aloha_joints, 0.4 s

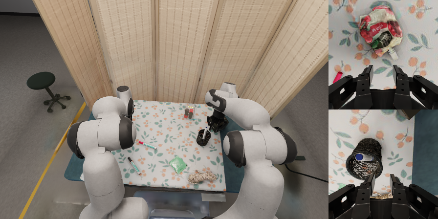R joints 9 26 -11 -100 9 103 -38, 555 -236 159, -38 8 -92, -22 -98 0, 28. L joints 13 24 -4 -115 2 139 -141, 599 350 103, 0 -1 -100, 97 24 0, 36. Camera -64 79 1068, 64 3 -77, 8 -100 3
[0.232, 0.417, -0.064, -2.004, 0.031, 2.420, -2.452, 0.42, 0.163, 0.457, -0.197, -1.746, 0.164, 1.795, -0.666, 0.33]

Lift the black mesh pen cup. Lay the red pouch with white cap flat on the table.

[0.170, 0.518, 0.006, -1.892, -0.007, 2.413, -2.730, 0.43, 0.157, 0.519, -0.185, -1.666, 0.143, 1.751, -0.713, 0.33]
